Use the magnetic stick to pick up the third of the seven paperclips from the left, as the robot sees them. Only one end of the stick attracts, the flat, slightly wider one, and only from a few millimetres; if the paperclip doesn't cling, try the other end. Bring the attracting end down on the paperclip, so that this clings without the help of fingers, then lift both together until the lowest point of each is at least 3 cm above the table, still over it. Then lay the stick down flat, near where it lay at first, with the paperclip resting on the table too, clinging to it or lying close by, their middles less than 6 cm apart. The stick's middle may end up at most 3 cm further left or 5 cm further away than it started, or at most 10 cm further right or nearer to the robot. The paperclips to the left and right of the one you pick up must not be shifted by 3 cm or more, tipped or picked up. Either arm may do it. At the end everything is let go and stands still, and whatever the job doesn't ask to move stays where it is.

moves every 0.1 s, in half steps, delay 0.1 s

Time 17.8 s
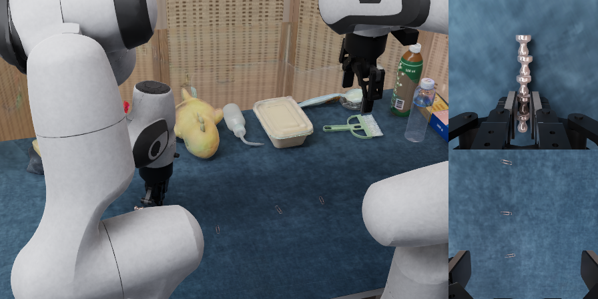C537 R565655493501600504523504403085e590574374 L460731494495600502527500596011e449579424

L505482497500500498489
L507464496
L522438485496500484490
L535430476491500471490
L561446461488500458490
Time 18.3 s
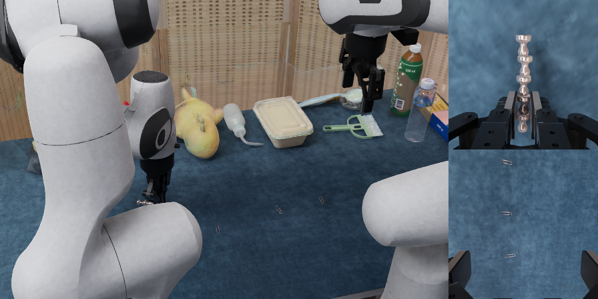C537 R565655493501600504523504403085e590574374 L463723492502600500526499596011e451575418

L575464453488500456490
L578488457489502460490
L560498467494502468490
L531506481495500478490
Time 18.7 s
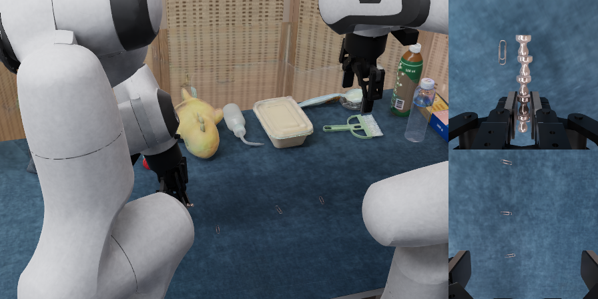C537 R565655493501600504523504403085e590574374 L477717484530595492527500596011e452572411

L524510487498500485490
L514506495
L511502498
hold
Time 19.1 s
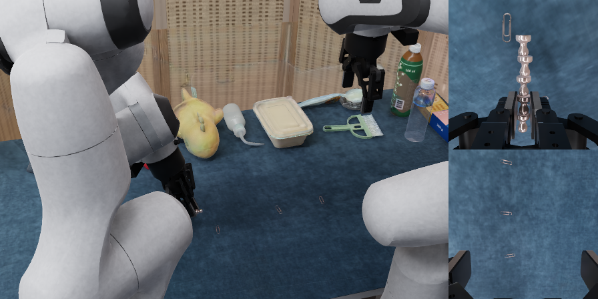C537 R565655493501600504523504403085e590574374 L482719481538592490527500596011e450573413

hold
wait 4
L503506488
L505510479
L506520475
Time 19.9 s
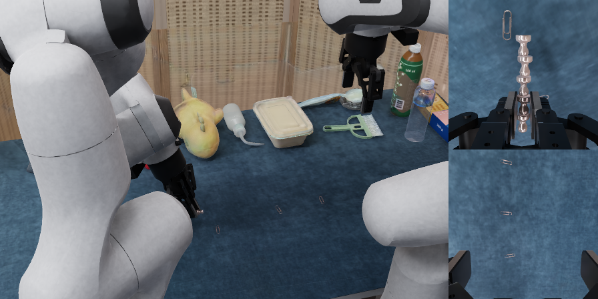C537 R565655493501600504523504403085e590574374 L482720480538592490527500596011e450573413

L504524483
L502524492
L500520498
L498512501
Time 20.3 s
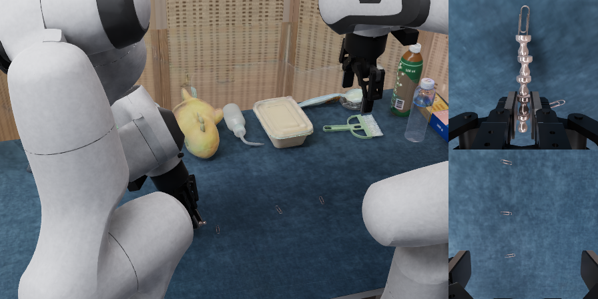C537 R565655493501600504523504403085e590574374 L483724476538592490527499596011e449574414

L500508502
L500504502
L500504502
L500498502
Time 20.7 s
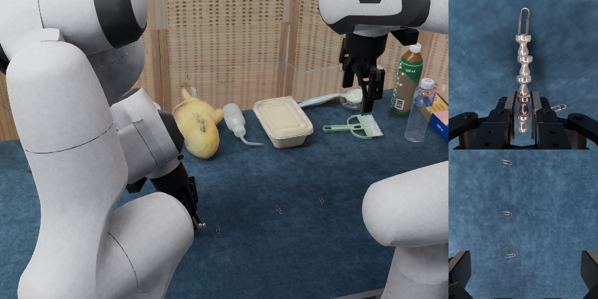C537 R565655493501600504523504403085e590574374 L483725476538592490527499596011e448574415

L500492502
L500474500
L502458499
L503444497
L505444497
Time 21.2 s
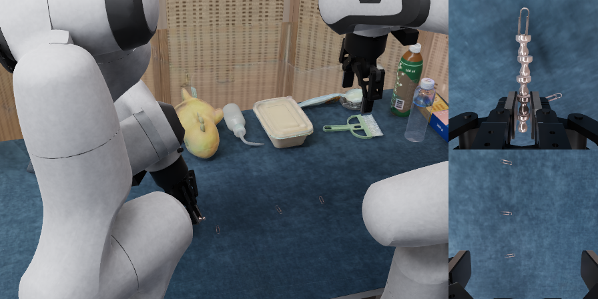C537 R565655493501600504523504403085e590574374 L483719477538592490527499596011e453572410

L505454497
L503464497
L502482499
L500492500
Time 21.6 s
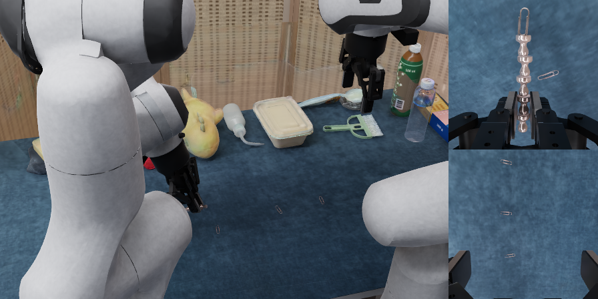C537 R565655493501600504523504403085e590574374 L484711476538592490527499596011e463568401

hold
hold
L484502517502500509490
L465504533504500517490
L441512556507498529490
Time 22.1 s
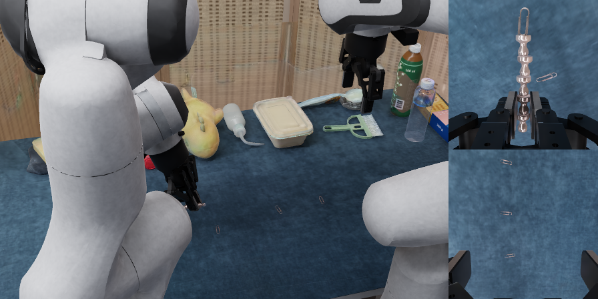C537 R565655493501600504523504403085e590574374 L482710478534594491527499596011e463568401

L427520564508498533490
L424536566508500535490
L453532542504500524490
L457538543506500526490
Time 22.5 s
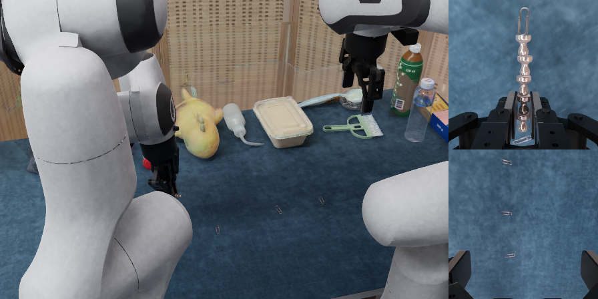C537 R565655493501600504523504403085e590574374 L469715490513599497526499596011e454571409

L463524532505500522490
L463540534505500520490
L466556529504500516490
L472556522503500513490
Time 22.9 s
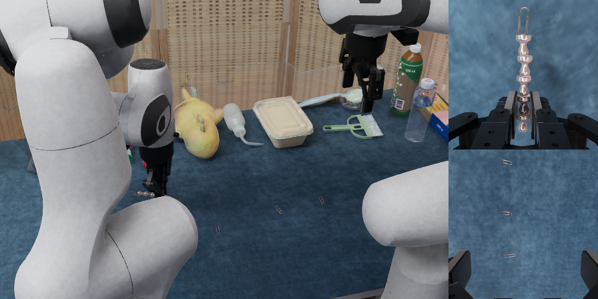C537 R565655493501600504523504403085e590574374 L462722496499600501527500596011e448575418

L488544516
L493522511
L493516504
L498512501
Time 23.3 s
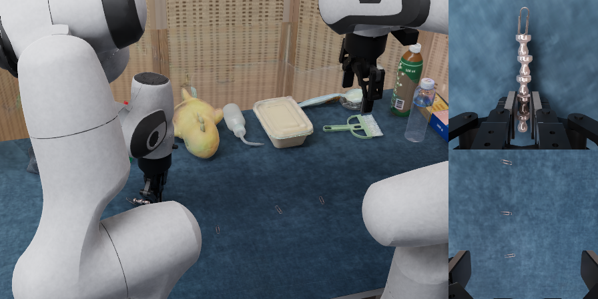C537 R565655493501600504523504403085e590574374 L459730498496600501527500596011e446580425

L499508504
L500504502
L498504501
L498504501
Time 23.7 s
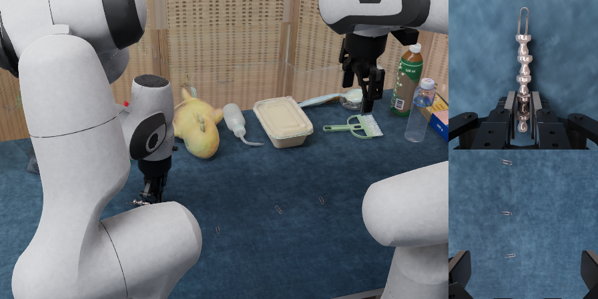C537 R565655493501600504523504403085e590574374 L459731499495600501526500596011e446581426

hold
hold
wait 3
L500502500500500500519
L500502500500500500519
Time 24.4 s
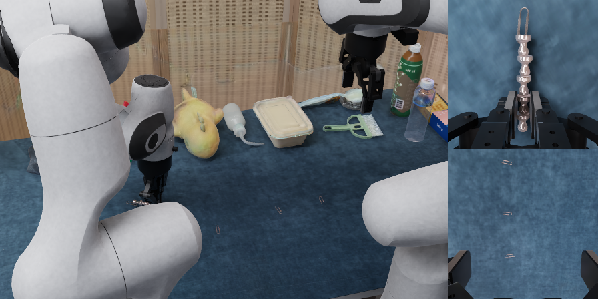C537 R565655493501600504523504403085e590574374 L459731499495600501527500596011e446581426

L500500500500500500519
L500496500502500500511
L500484500
L498472500
